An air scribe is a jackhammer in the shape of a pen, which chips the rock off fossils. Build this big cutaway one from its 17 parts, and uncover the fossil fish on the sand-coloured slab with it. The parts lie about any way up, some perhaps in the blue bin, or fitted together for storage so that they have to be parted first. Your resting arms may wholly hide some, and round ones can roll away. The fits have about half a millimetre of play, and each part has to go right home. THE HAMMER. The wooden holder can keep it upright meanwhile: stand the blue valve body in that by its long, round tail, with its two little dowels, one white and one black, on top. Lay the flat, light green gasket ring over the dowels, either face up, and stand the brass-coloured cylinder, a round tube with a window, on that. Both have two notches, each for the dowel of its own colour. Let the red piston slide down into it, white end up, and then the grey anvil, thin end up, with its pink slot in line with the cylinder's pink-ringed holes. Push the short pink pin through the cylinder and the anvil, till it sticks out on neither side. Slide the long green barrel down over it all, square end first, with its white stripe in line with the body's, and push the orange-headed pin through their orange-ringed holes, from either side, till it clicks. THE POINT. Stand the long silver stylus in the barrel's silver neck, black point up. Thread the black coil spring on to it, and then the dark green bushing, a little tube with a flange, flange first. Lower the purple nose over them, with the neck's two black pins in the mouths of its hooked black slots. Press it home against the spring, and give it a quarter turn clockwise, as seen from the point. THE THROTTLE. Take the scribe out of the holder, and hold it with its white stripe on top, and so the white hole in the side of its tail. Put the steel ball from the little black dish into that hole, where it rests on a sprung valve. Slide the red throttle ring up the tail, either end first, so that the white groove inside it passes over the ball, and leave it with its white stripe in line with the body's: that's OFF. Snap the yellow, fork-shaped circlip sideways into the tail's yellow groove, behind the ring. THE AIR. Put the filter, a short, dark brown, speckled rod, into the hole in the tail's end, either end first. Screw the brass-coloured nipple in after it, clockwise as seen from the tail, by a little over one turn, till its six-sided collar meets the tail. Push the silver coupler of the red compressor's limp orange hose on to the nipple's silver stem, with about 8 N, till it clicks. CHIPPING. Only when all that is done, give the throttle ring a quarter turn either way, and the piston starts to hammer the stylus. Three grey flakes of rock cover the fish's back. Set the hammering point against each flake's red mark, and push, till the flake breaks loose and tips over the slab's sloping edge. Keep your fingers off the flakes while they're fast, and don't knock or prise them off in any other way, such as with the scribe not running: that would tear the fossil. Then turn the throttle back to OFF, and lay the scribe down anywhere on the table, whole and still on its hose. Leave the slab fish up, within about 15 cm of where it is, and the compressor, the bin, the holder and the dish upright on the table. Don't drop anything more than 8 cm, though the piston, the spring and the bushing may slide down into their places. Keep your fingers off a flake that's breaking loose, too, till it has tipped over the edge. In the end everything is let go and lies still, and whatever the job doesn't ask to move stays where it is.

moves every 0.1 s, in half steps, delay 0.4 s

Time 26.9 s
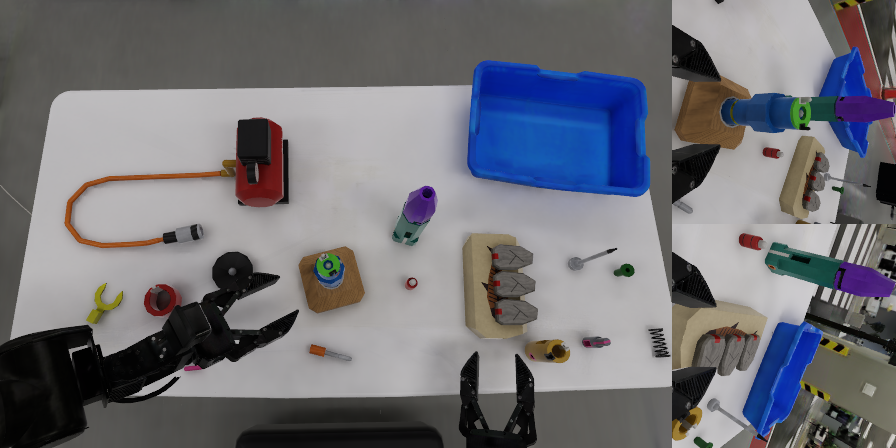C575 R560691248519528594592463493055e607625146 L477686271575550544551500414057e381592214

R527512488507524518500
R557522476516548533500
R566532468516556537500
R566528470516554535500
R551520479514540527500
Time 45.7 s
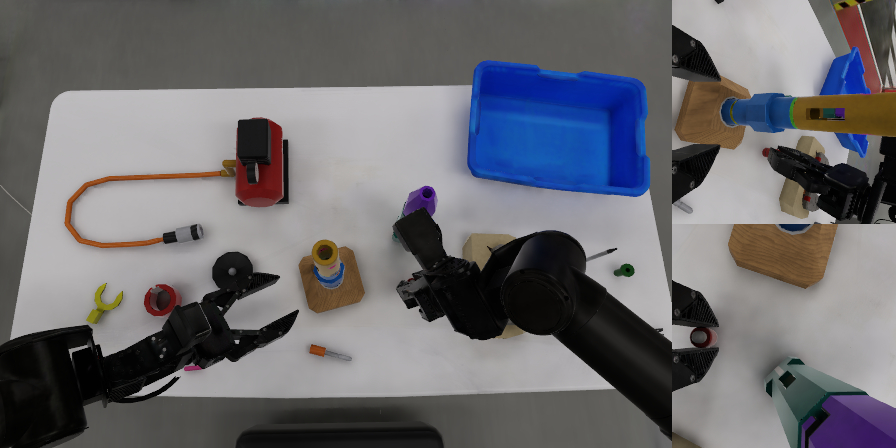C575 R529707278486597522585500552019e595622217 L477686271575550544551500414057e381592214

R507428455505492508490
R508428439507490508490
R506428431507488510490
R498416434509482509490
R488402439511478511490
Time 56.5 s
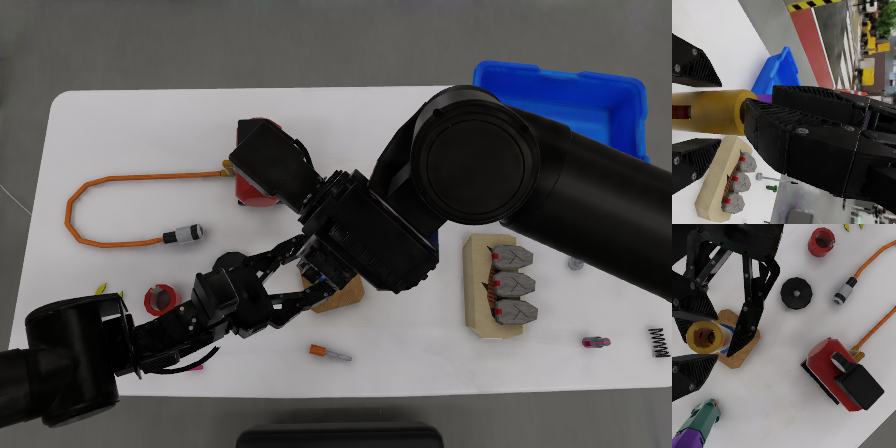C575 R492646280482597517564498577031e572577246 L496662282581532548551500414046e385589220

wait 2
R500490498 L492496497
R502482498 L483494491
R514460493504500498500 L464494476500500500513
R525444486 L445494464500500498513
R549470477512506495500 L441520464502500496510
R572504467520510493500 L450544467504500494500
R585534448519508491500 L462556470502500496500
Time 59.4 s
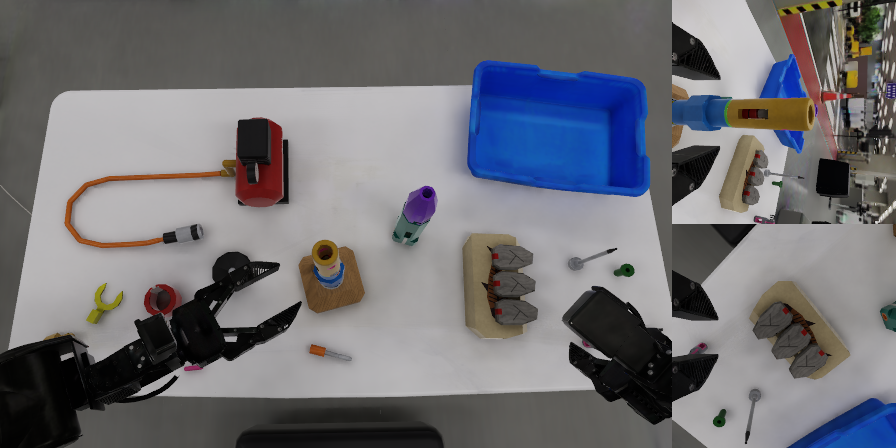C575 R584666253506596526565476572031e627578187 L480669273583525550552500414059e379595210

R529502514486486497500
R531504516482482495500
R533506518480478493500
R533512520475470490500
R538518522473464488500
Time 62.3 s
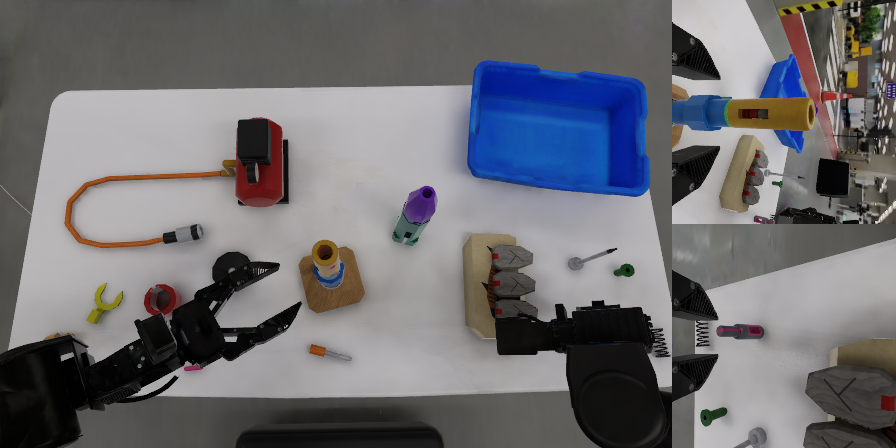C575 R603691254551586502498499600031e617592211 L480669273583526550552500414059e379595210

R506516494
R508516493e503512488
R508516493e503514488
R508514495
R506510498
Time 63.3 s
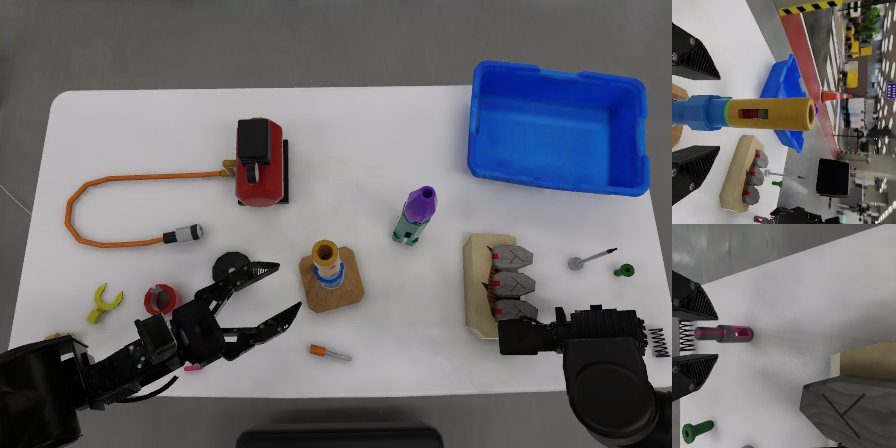C575 R607699253551586501499499600031e617597209 L480669273583526550552500414059e379595210

R499504492498500500494
R499504492498500500494
R500504494
R500504494
R500504494
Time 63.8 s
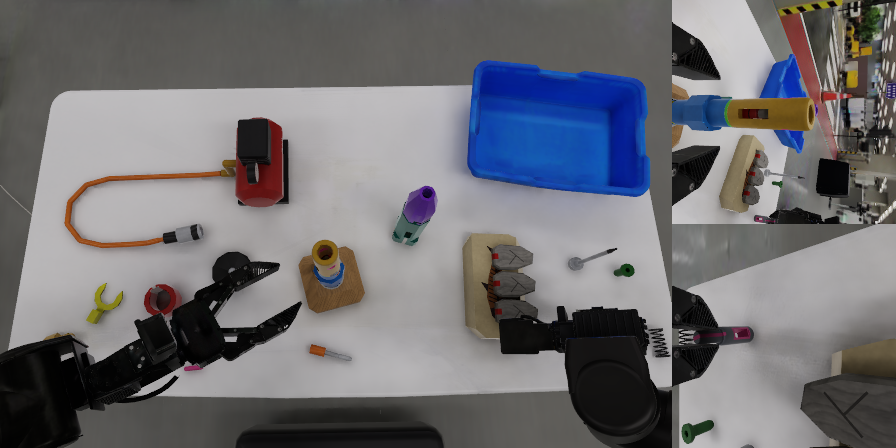C575 R607699253550586501499499600013e617597208 L480669273583526550552500414059e379595210

R500504494
R500504494
R500504494
R500504494
R500504494
R500504494
R500504494
R500504494
R500504494
R500504494
R500496494
R500490494
R494470498500498502490
R486452507504494504490
R454438509507480514490
R428430509507468522490
R413424512510460523490
R409422518511456521490
R409420524509454517490
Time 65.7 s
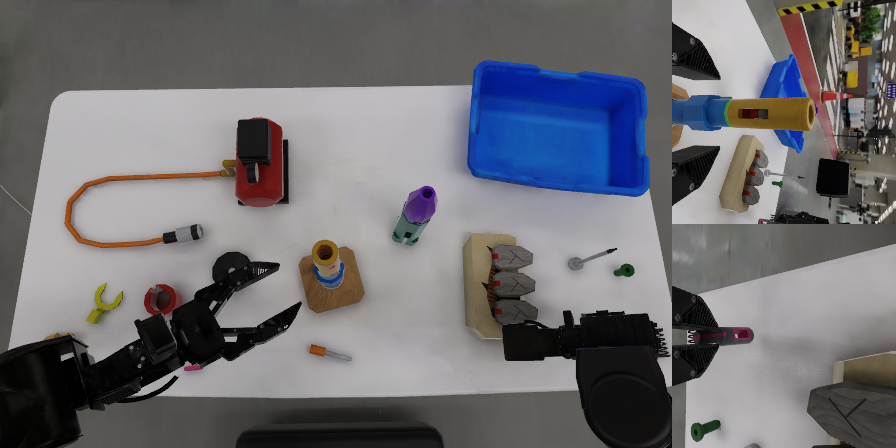C575 R604693251548588502495500600013e619593205 L480669273583526550552500414059e379595210

R414418530509454515490
R422422531509456511490
R428428531509458507490
R428426533506456506490
R426424535506456506490
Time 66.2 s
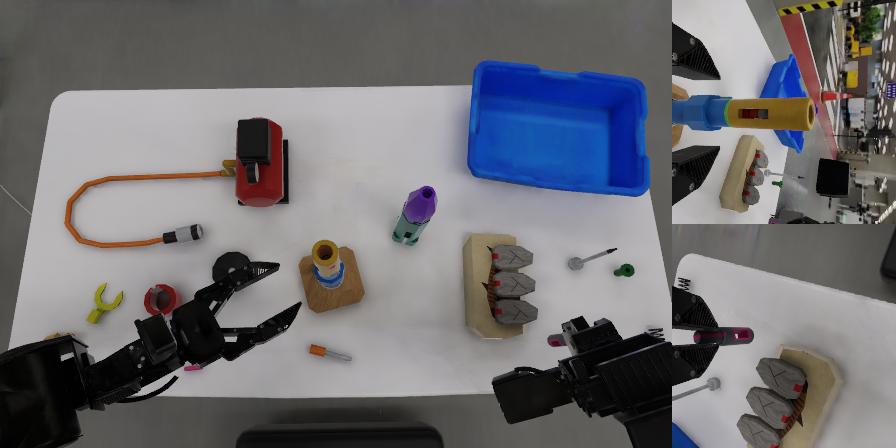C575 R580673254524594522455490589013e625585194 L480669273583526550552500414059e379595210

R427422541508454501490
R425424543508454499490
R421426545506452498490e481492553
R417426548506450498490e474494564
R411432546506452498490
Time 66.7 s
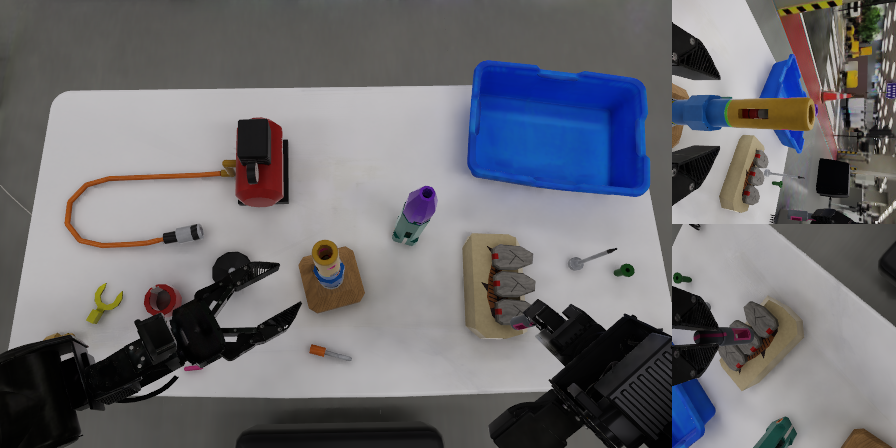C575 R562657260509594532426485566013e625581194 L480669273583526550552500414059e379595210

R411436546508454495490
R401440547510452493490
R391444545509452491490
R382454538511456489490
R384464534513462491490e411496584
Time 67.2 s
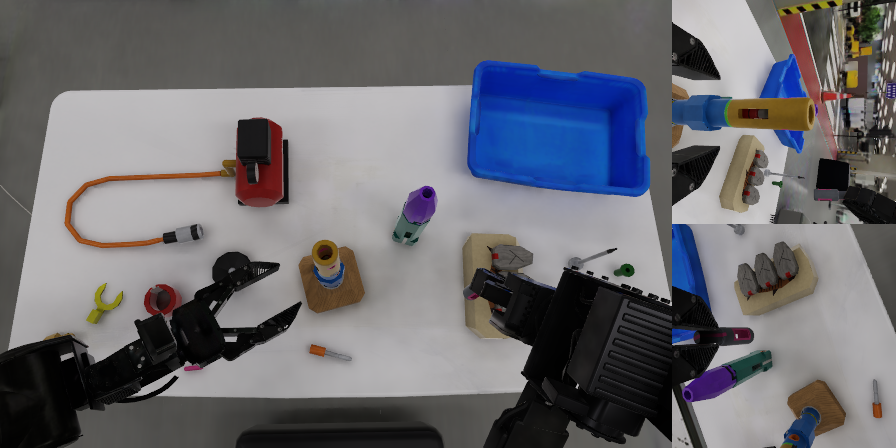C575 R540641270496593536404486526013e618577210 L480669273583526550552500414059e379595210

R387478525515468491490e413506572
R389492517515474491490
R406504508513480491490
R424510507514486493490
R454512507510494495490
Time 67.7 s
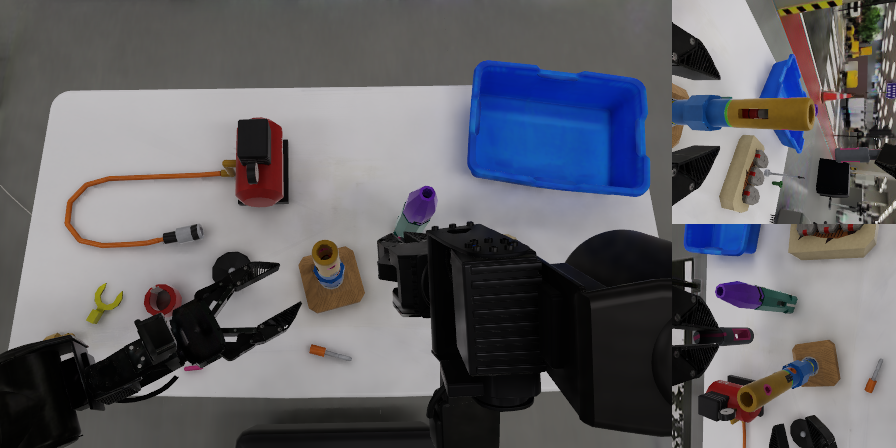C575 R512630279488590541401494485013e600573231 L480669273583526550552500414059e379595210

R478514503504498498490
R494508504
R498502504
R498498504
R498498504
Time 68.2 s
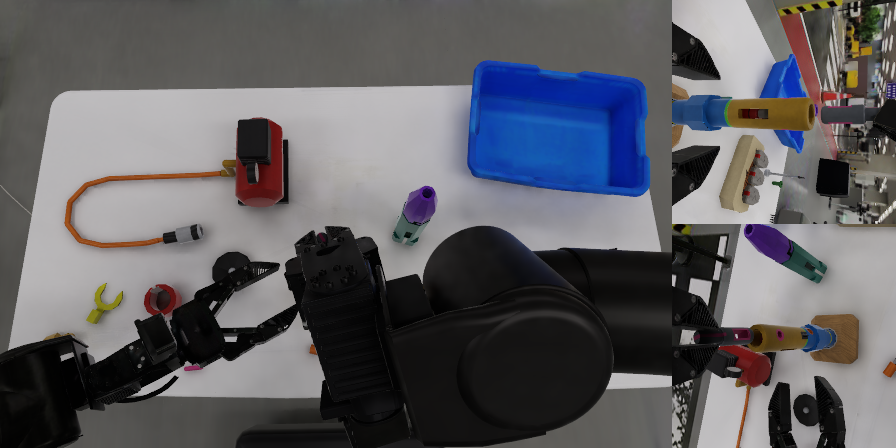C575 R492632280487587548404502471013e583573242 L480669273583526550552500414059e379595210

R498498504
hold
hold
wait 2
R502502498502500502490
R502504494502500504490
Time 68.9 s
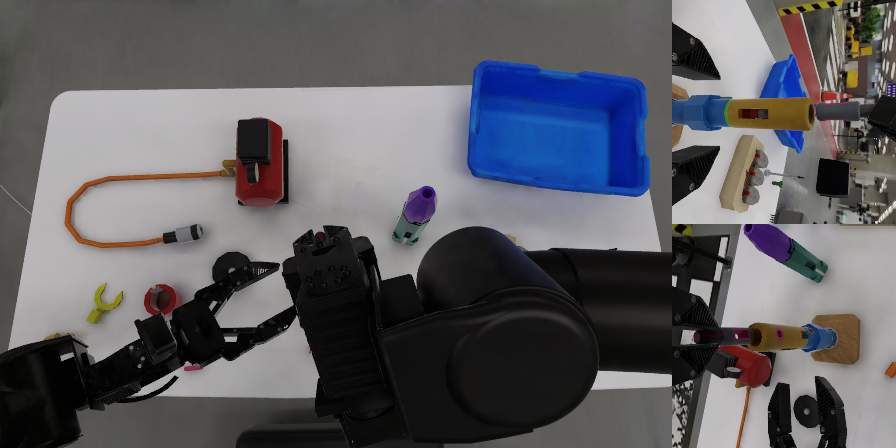C575 R492633281488587548404502471013e582574242 L480669273583526550552500414059e379595210

R503506492502500504490
R504506494502500504490
R504508496
R502510498
R502512498
R502512498
R502510498
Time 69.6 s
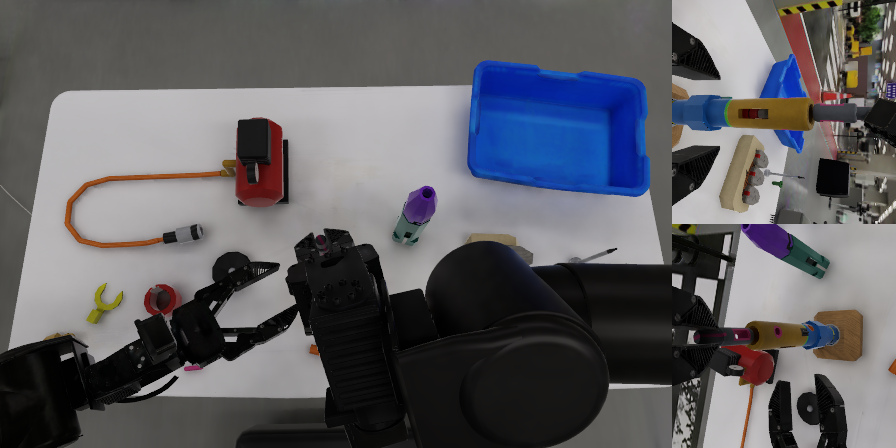C575 R492634280485585550404500471013e584576241 L480669273583526550552500414059e379595210

R502508500
R502504500
hold
hold
hold
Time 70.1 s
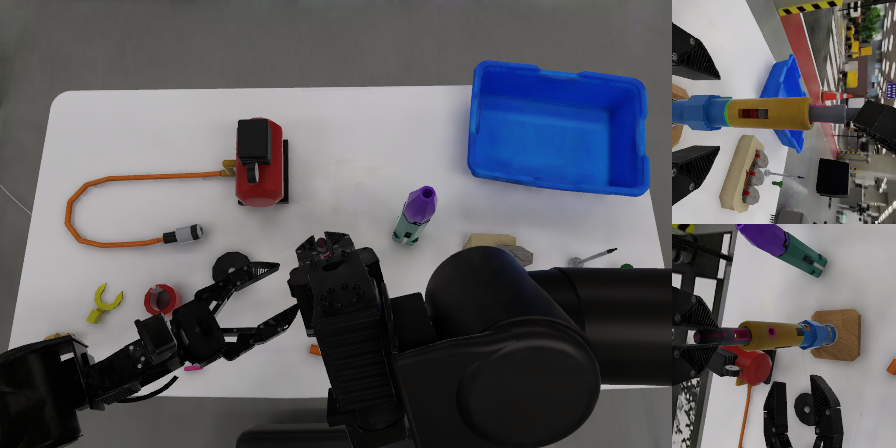C575 R492636279485585550404500471013e585577241 L480669273583526550552500414059e379595210

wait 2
R500512500
R500522500
R500526498
R500520498
R500518498
R500516500
R500516500
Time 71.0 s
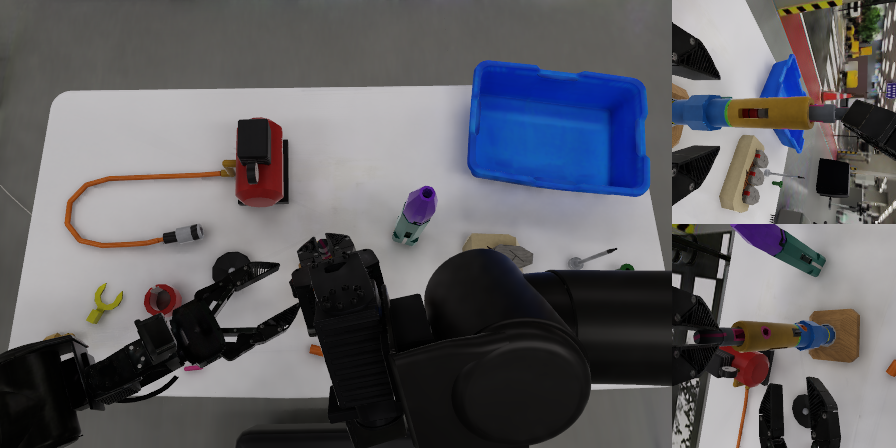C575 R492639280485585551404500472013e585578241 L480669273583526550552500414059e379595210

R500514500
R500512500
R500506500
hold
hold
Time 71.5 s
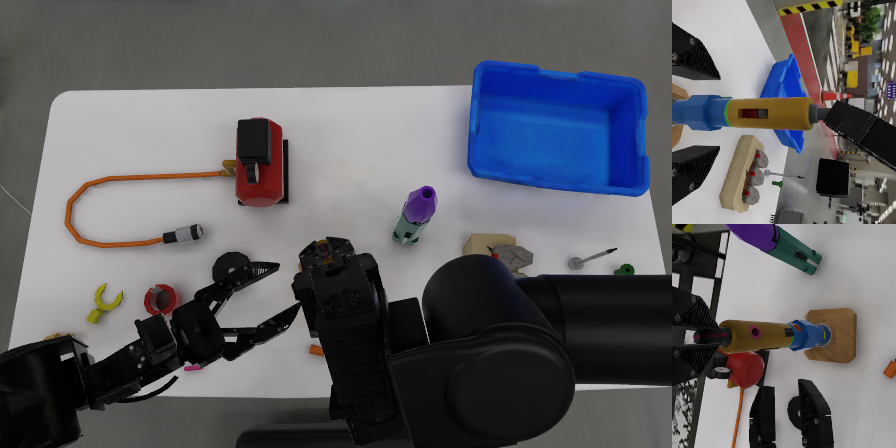C575 R492643280485585550404500471013e585580241 L480669273583526550552500414059e379595210

hold
R500500500500500500514
R498500500500500500513
R498500500500500500511
hold
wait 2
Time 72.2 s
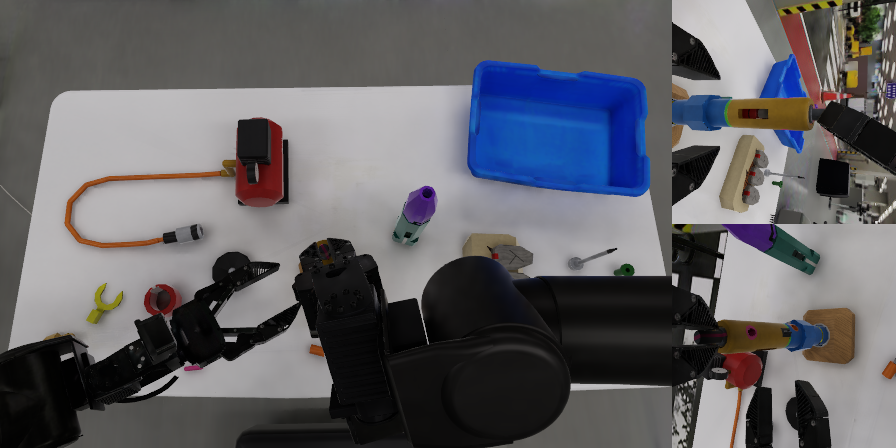C575 R493644280485585550404500471017e585581241 L480669273583526550552500414059e379595210

hold
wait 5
R502494496 L489500493497502508466
R504488494 L477498485495506516466
R509468479500498502500 L459494481492510529475
R516452467500494504500 L448496473490512537491
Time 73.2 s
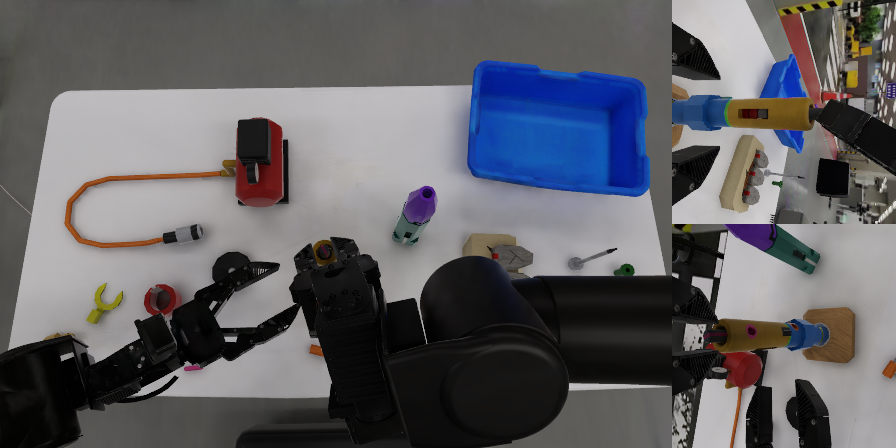C575 R492644280485585550404500471024e585581241 L480669273583526550552500414059e378594209

R524466470503478510531 L442492474491512539500
R532490476503466516531 L442498472491514541500
R543512487505460518523 L434508466489516547500
R541526489507452520508 L425518461487518553500
R540530493505456518500 L417534457486520559500
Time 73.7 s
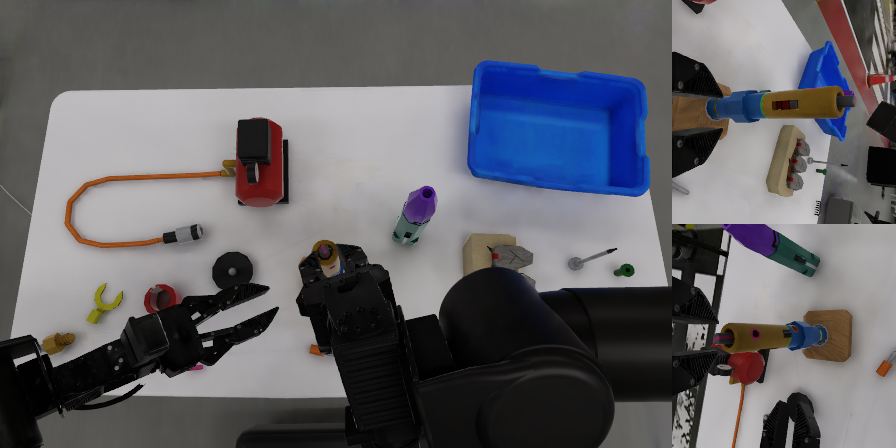C575 R494639275480584550406498467028e590579238 L470671266577549540544504410027e372585200

R534526496503462514500 L415546454484522561500
R526522500505462512500 L421554455484522557500
R524522502505462512500e526522462 L429560459485520553500
R518522503505462512500e518524473 L435564460487516547500
R514522505503464512500 L441566456485516543500
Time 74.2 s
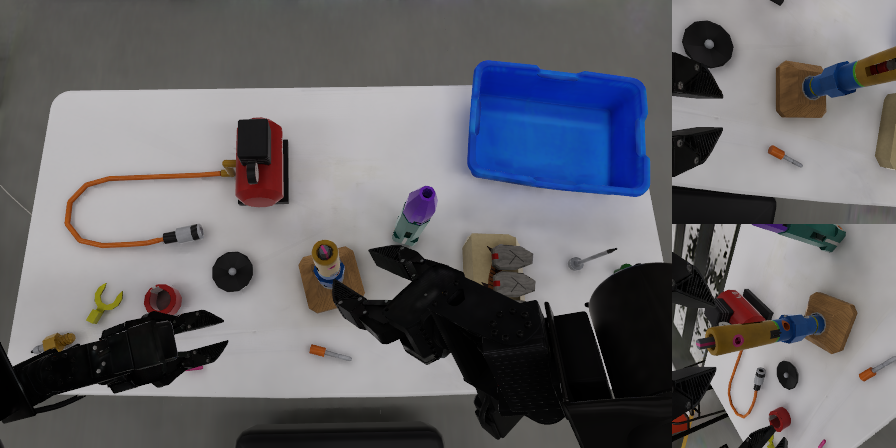C575 R503643272445575538431486429054e611581221 L447681253543589516523507403026e371578195

R507526512505458512500 L454554467488512533500
R505530516509452513500 L468540478491508523500
R497534518509450515500 L483522489497504512500
R493536522509450515500 L496506496
R484538529513448515500
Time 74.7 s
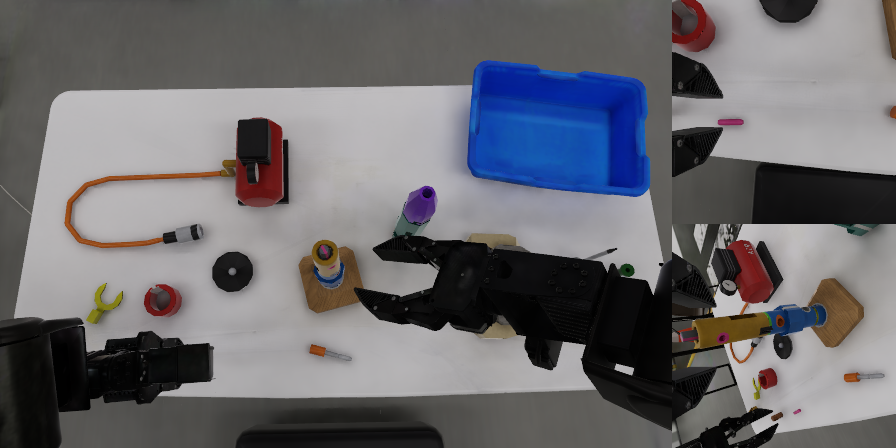C575 R506647273428567519461484409054e615585215 L432695244508600502507502400026e379572213

R478540538517444517500
R482532531513460513500
R492524527507480508500
R499512514502492502500
R500504506
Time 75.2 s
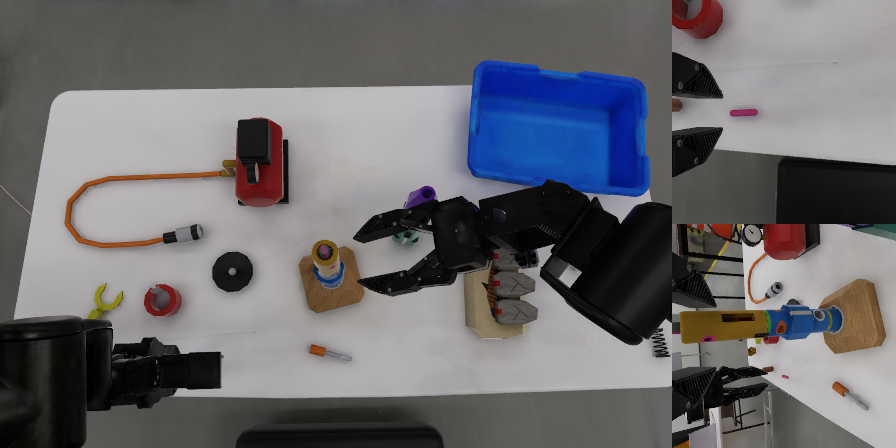C575 R502654278417554486513495401054e608593222 L429699242500600500504500400026e383573218

Re500508496
Re500508496
hold
hold
hold
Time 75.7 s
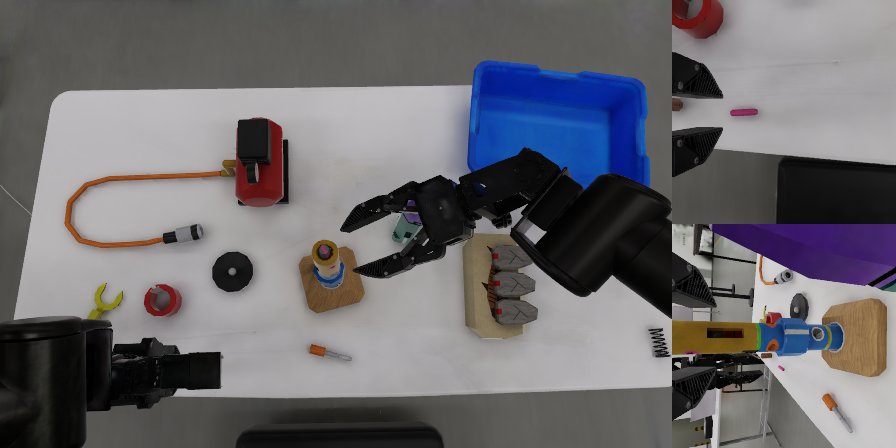C575 R500658282418551476528500404054e599599229 L429699242500600500504500400026e383573218

hold
hold
hold
hold
hold
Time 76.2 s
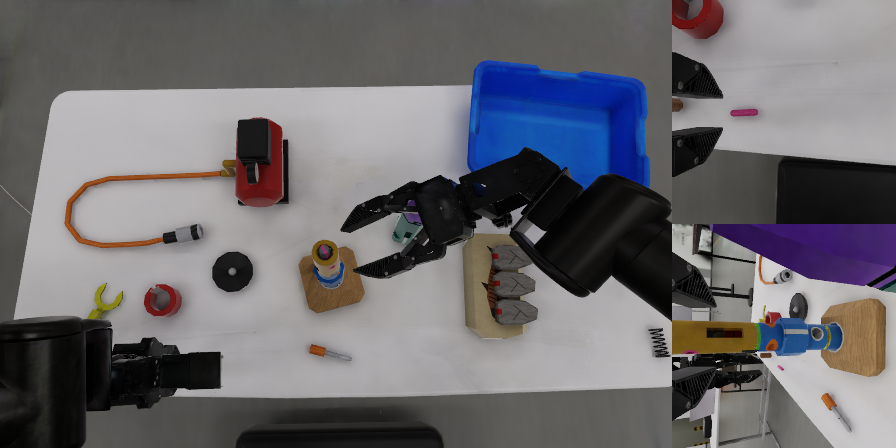C575 R500658282418551476528500404054e599599228 L429699242500600500505500400026e383573218

R492506499 L500512500500498500500
R484510495 L500524500500496500500
R473516492 L500536494498494500500
R471520490 L502538494
R473520490 L502534494498496498500
R484514493 L500524496
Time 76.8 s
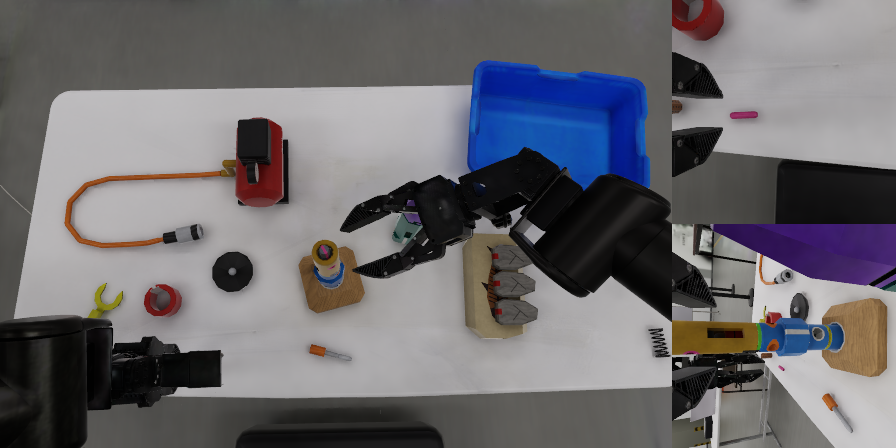C575 R500658282417551476528500404054e599600229 L429700242500600500506500400026e383574219

R486512495 L500520496
R486512497500498500500 L500518498
R486512495 L502516498500498500500
R490512497 L500516500
R490510499 L502512496
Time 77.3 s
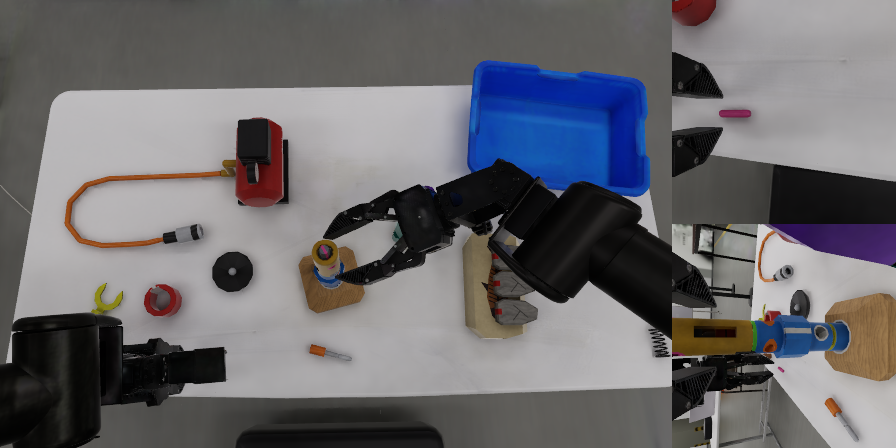C575 R494662280417551476528500404054e596602230 L429708242501600500509500400026e384579220

R492508499 L502512498
R492508499 L502512498
R496506498500500500470 L500510498498500500474
R498504498500500500470 L500504498500500500474
R500504500500500500477 L502502500500500500483
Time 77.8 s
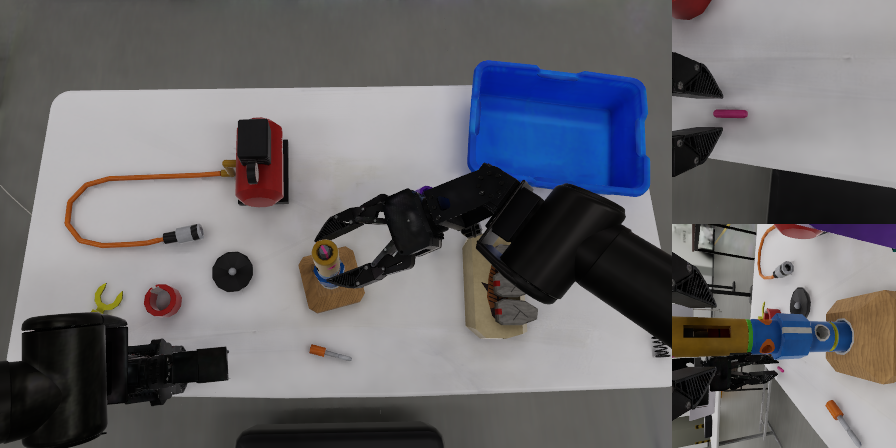C575 R491664279417551475529500404054e595603231 L429711242500600500511500401026e385581221

R500502500502500500490 L502502498498500500494
R500502500502500498489 L500502498498500500494
R500502500500500498489 L500502496500502500493
hold
hold
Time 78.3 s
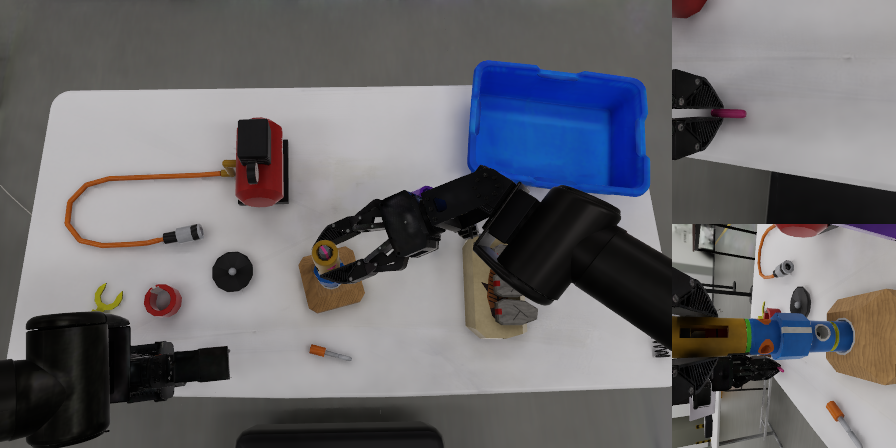C575 R490664279417550475529500404036e594603231 L429712242500600500511500401007e386582222

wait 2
L500494498
L500488498
L503464510498502500494
L507444522498504500494
L521428551498514500493
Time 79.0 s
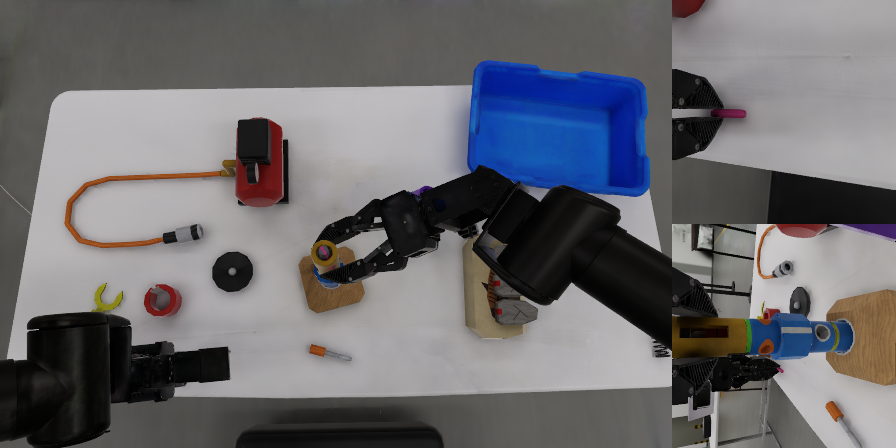C575 R490664279418551475529500404036e594603231 L429712241500600500510500401007e386581222

L531420570494522500493
L538416590496528498493
L540418590498530498494
L544420583500532498493
L547420581500534496493
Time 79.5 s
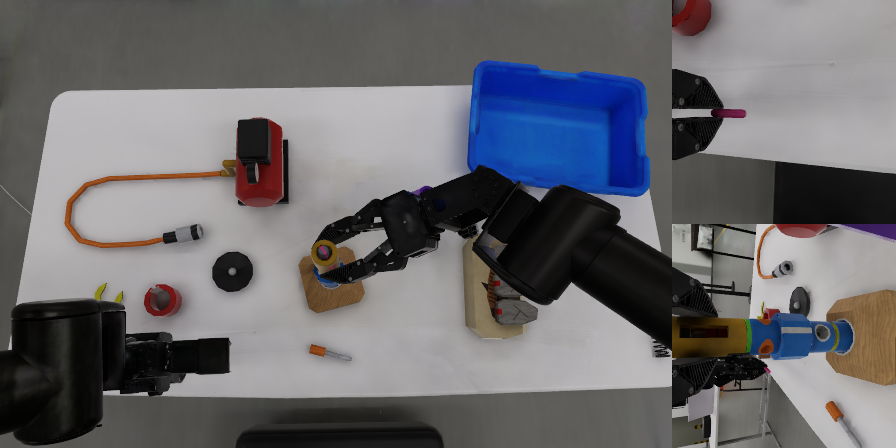C575 R490664279418551475529500404036e594603231 L432701245500600494503494400007e387574223

L551420579502536494493
L553422579504536494493
L563424576504540494494
L569424578506542494494
L577430573508544493494
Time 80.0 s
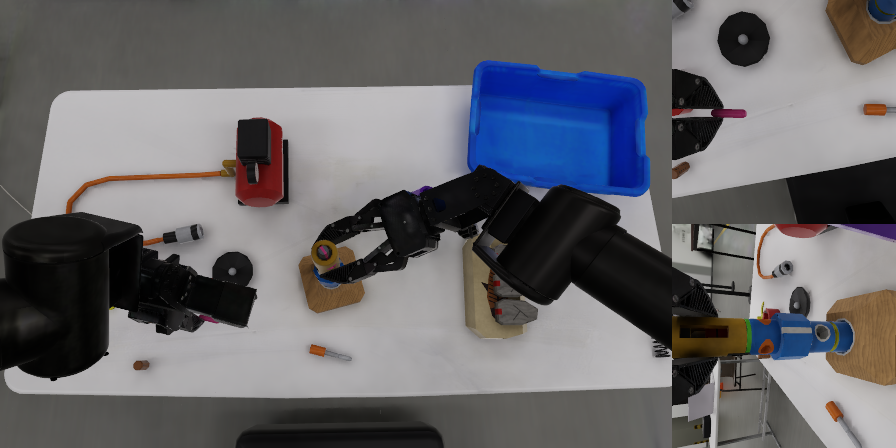C575 R490664279418551475529500404036e594603231 L444679266501599489470489405007e398561230

L581436569510544495494
L588450562512542497494
L592460560512542497494
L589472546512538499494
L585482539512532501494
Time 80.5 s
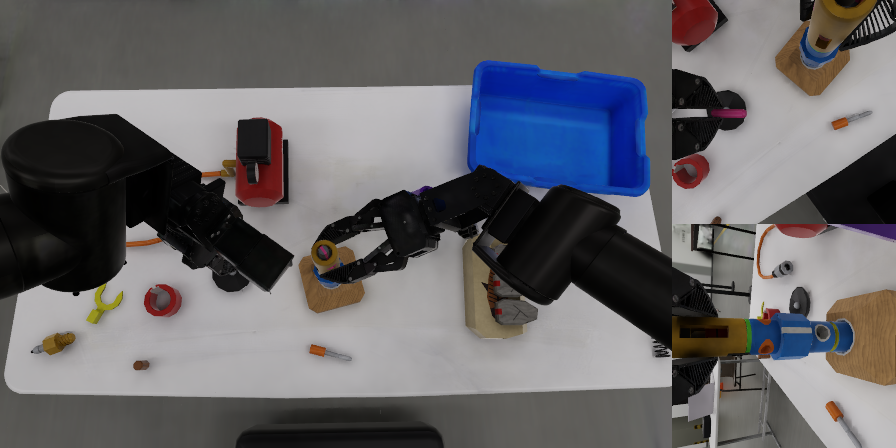C575 R490664279418551475529500404036e594603231 L460663281502600491439494421007e408556235

L559492516506520502494
L532496502504508500494
L510498497
L506496500
L502494504
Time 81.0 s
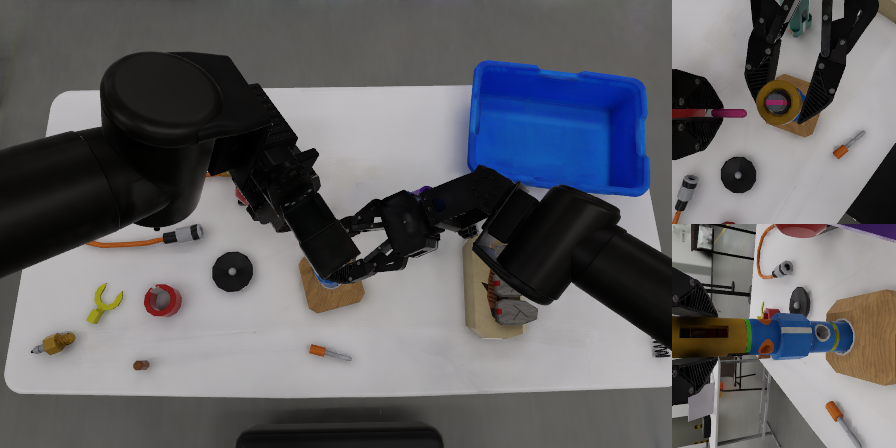C575 R490664279418551475529500404036e594603231 L482655293501600499416501445007e423557241

L502494504
L502494504
L502496504
L502498502
hold
hold
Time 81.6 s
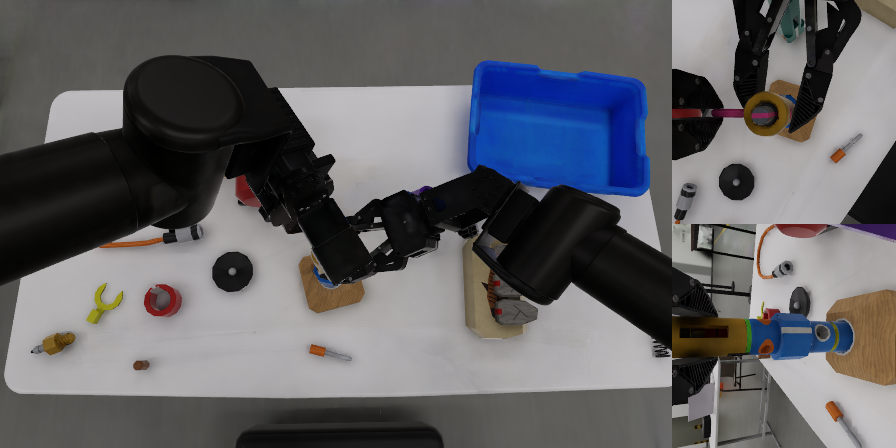C575 R490664279418551475529500404036e594603231 L484655292501600500415501447007e425557242

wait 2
L502500498
L502500494
L503502492500500498493
L503502490
L503500490
L505498490
L503500492e490510501
